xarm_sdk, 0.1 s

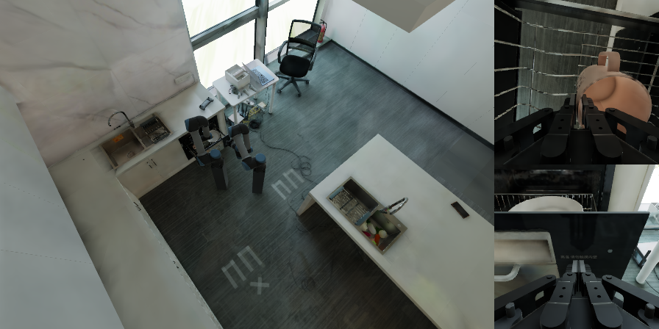R 381 202 184, 60 62 -50, 72 -69 0, 1. L 311 571 166, 0 0 -100, 56 83 0, 6. Camera -1284 -242 2874, 45 5 -89, 11 -99 0
right.set_servo_cartesian([381.4, 202.2, 183.8, 180.0, -60.1, 46.0])
right.set_gripper_position(12)
left.set_servo_cartesian([310.8, 570.7, 165.6, 179.8, 0.0, 145.7])
left.set_gripper_position(63)

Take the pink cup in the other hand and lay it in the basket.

right.set_servo_cartesian([383.2, 203.9, 186.1, 179.9, -60.3, 46.1])
right.set_gripper_position(0)
left.set_servo_cartesian([313.1, 571.7, 162.6, 179.5, 0.1, 145.7])
left.set_gripper_position(0)
